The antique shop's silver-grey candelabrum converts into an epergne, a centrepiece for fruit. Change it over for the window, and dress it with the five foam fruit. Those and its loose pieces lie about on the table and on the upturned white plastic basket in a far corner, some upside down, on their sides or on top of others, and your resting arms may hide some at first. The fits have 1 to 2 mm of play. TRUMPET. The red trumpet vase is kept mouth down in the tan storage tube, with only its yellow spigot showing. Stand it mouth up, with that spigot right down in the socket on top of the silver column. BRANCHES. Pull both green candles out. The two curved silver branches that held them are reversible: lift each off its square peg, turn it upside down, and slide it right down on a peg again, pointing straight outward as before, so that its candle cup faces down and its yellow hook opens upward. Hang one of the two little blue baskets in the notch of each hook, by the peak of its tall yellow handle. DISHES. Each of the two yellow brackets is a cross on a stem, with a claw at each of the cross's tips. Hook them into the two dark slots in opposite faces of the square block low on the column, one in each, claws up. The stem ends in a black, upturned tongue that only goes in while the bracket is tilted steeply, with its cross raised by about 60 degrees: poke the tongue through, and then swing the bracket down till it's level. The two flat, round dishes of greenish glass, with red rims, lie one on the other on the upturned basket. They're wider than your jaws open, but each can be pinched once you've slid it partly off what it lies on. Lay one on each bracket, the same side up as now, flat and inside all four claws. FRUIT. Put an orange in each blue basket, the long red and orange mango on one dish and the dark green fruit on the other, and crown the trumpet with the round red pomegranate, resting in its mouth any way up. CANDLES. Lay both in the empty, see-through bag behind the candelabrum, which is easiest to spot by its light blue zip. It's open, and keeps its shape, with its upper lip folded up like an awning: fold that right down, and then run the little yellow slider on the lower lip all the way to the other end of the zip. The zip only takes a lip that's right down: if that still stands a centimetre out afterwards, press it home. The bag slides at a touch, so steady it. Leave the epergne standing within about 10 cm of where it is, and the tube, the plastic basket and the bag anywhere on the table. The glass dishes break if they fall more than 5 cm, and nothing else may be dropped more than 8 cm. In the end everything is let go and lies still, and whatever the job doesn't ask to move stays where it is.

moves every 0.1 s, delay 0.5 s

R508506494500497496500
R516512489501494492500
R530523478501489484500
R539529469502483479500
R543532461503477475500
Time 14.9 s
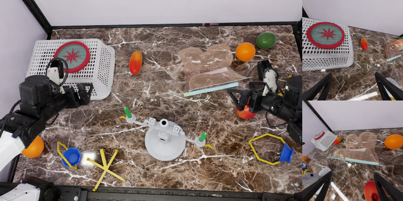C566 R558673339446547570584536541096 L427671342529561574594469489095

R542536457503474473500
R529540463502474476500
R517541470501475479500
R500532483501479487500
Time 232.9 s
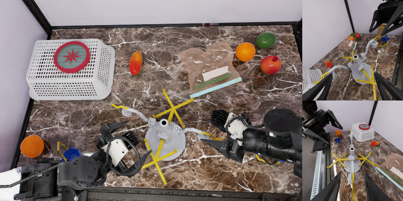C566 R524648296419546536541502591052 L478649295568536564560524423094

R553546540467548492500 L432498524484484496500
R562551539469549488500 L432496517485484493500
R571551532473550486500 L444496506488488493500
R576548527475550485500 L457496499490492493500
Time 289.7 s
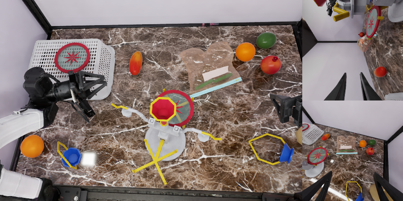C566 R578642320476558578596500529094 L448664345594509533494599491031

L447530574472452516500
L446528566474452517500
L445529552478454517500
L445532543481456517500
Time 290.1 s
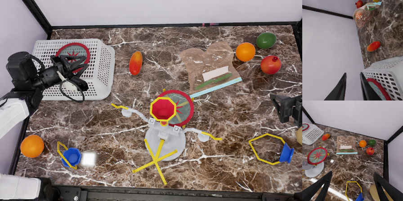C566 R578642320476558578596500529094 L431661365572527563490595470031

L458539527485468512500
L472542516489479507500
L484533508493488503500
L491520507497493500500
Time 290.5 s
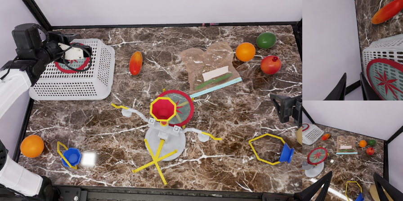C566 R578642320476558578596500529094 L420663389535550579491586449031

L495514506499495499500
L498513506499497498500
L499513506499497498500
L500513506499498498500
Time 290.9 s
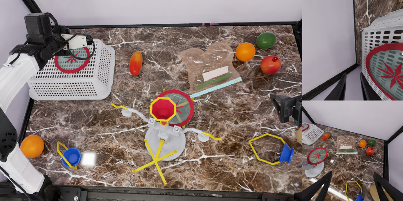C566 R578642320476558578596500529094 L410670397504563578495578438031

L500512506
L500508505
L500501504
L500496503
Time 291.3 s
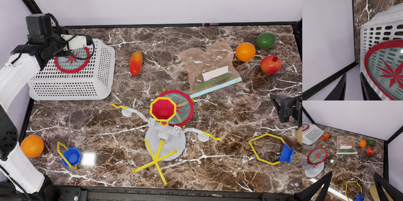C566 R578642320476558578596500529094 L408671397501563578496577437031

L500495503
L500496501
L500497501
L500498500
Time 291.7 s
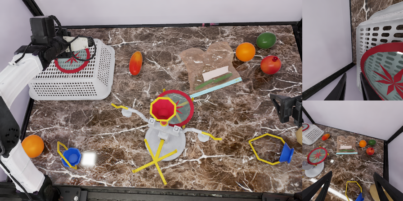C566 R578642320476558578596500529094 L408676398501565576498576435031

hold
L500498500
hold
hold
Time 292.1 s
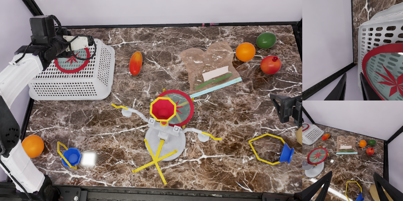C566 R578642320476558578596500529094 L408675398501564577498577436031

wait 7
L501506509500500500469
L502512517500500500469
L502521520500500500483
L502530517
L502531509
L502526505499500500500
L501522500498500500500
L501525496496500500500
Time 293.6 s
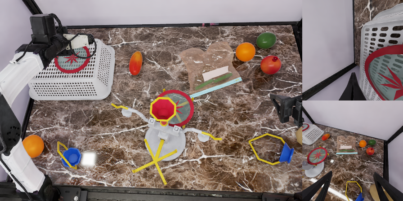C566 R578642320476558578596500529094 L408675401501563577498577437000

L501526493495500500500
L501525492495500500500
L501523487495500500500
L502520482496500500500
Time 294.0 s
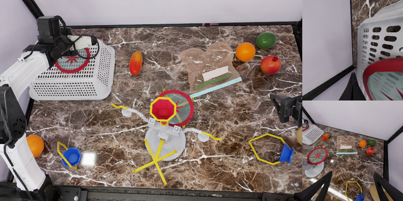C566 R578642320476558578596500529094 L409682404501564577498577436000

L502518477496500500500
L502513473496500500500
L502513468494500500500
L502514467493500500500
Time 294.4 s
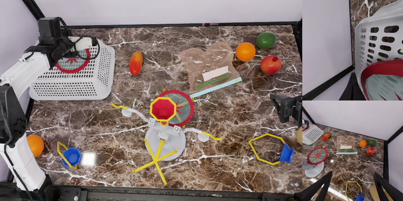C566 R578642320476558578596500529094 L409684404501564577498577436000

L501515467493500500500
L501515467493500500500
L501516468493500500500
L501516470493500500500
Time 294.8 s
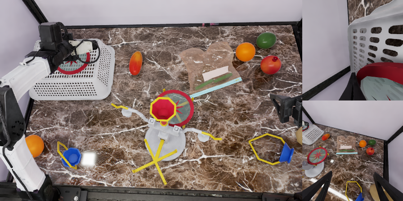C566 R578642320476558578596500529094 L409685401501563577498577437000

L501516473493500500500
L500516477493500500500
L500517478493500500500
L500517477493500500500
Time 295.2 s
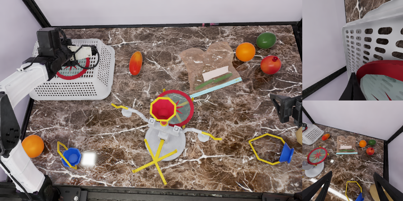C566 R578642320476558578596500529094 L409685395501564577498577436000

L500517475493500500500
L501517474492500500500
L501517477492500500500
L501518480492500500500
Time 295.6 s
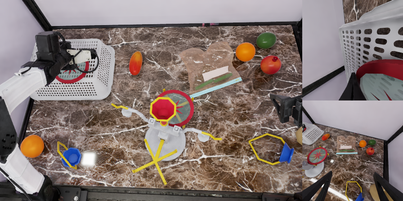C566 R578642320476558578596500529094 L409685391501564577498577436000

L501518482493500500500
L500518483493500500500
L500518483493500500500
L500518483492500500500
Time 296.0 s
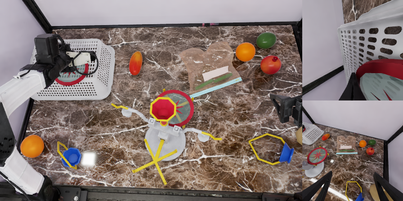C566 R578642320476558578596500529094 L409685389501564577498577436000

L501517484492500500500
L500517487493500500500
L500516490493499500500
L500515491494499500500
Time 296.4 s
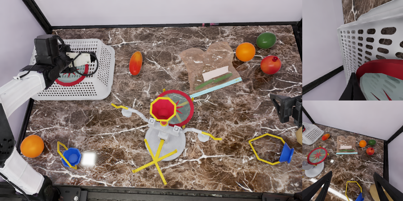C566 R578642320476558578596500529094 L409685388501563577498577437000

L500515493494499500500
L499507496495500500500
L499499499496500500500
L499492502497500500500
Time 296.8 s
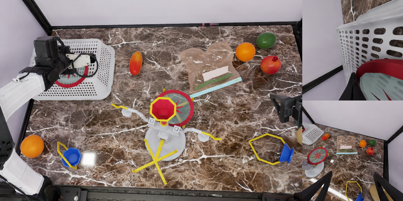C566 R578642320476558578596500529094 L409685386501564577497577436000

L498485506499500500500
L498477510
L498470514504500500500
L498472515506500500500
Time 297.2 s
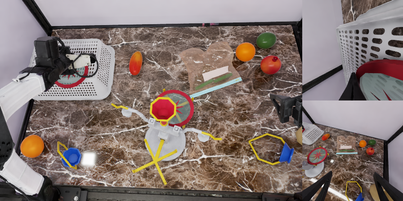C566 R578642320476558578596500529094 L409685386500564577498577436000

L498472517508500500500
L499473518510500500500
L498473519510500500500
L499473519510500500500
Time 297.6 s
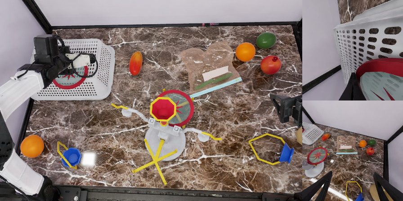C566 R578642320476558578596500529094 L408685385500569573497572431000

L499473519510500500500
L499473519510500500500
L499477517510500500500
L498484513508500500500
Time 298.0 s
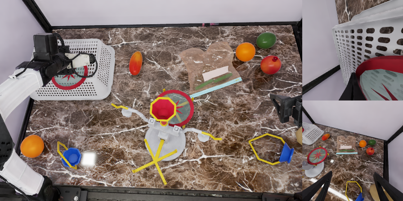C566 R578642320476558578596500529094 L408684384500571571497570429000

L498491509506500500500
L499494506504501500500
L500497504
L500499502
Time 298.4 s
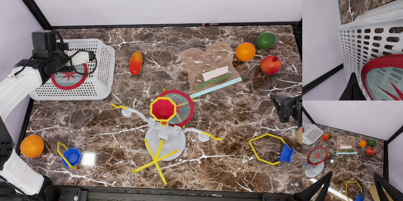C566 R578642320476558578596500529094 L409681386500569572498572431000

hold
hold
hold
hold
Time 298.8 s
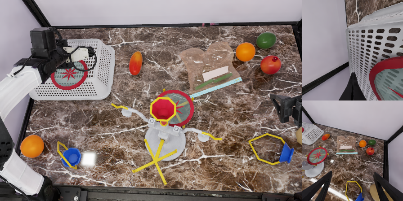C566 R578642320476558578596500529095 L409678388500565576498576435000

L507498490502498502540
L514494481504495505540
L523487461510490509540
L531477443516485511526
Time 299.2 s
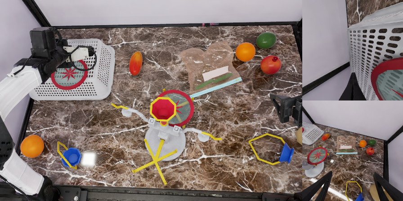C566 R578642320476558578596500529095 L409677389500564577497577436000

L526465431523481509521
L515464428526478507509
L496468428528474504500
L487472427529472502500
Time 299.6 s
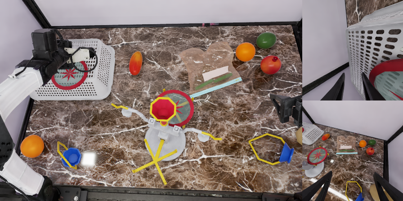C566 R578642320476558578596500529095 L410679387498564577496577436040

L485485427529473498500
L487497428528473496500
L488514448524477494500
L490523468521480494500
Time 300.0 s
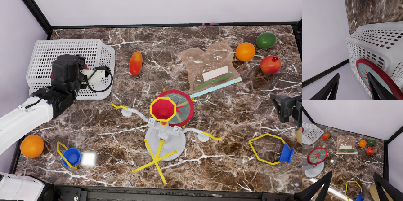C566 R578642320476558578596500529095 L423674366487549586490586450063

L484516491516483494500
L482507502512487494500
L486492502510492493500
L487490499508494495500
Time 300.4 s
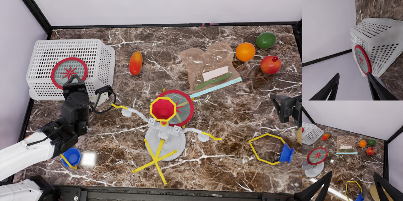C566 R578642320476558578596500529095 L424672345473528592494595469063

L490496496504495498500
L492500494502496500500
L492502494501496501500
L491503493500496501500
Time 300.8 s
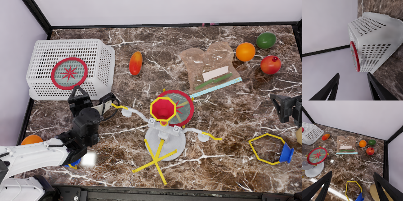C566 R578642320476558578596500529095 L423679342464519591499598479063

L492504494499496502500
L494505495499497502500
L496503497
L498503498
